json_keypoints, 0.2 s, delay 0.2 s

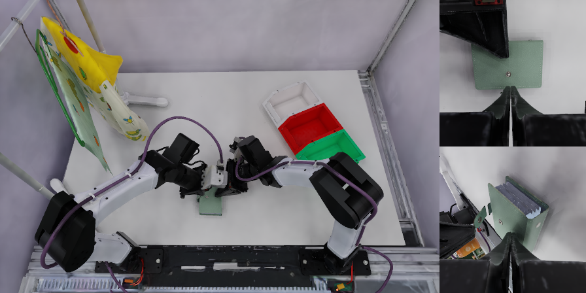R 206 39 40, 0 78 -62, 2 -62 -78, 0. L 191 86 80, -4 -59 -81, -100 4 2, 0. Camera -134 2 972, 48 3 -88, 1 -100 -3
{"right": {"points": [206.4, -54.4, 114.8, 206.1, 45.6, 47.8, 206.4, 33.2, 32.2]}, "left": {"points": [195.3, 157.2, 176.9, 180.8, 86.8, 80.3, 200.8, 86.0, 79.9]}}

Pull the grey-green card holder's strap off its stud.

{"right": {"points": [205.4, -56.9, 112.0, 204.6, 41.3, 42.3, 204.7, 28.4, 27.0]}, "left": {"points": [194.6, 179.9, 154.5, 181.6, 109.0, 58.0, 201.6, 108.8, 57.5]}}
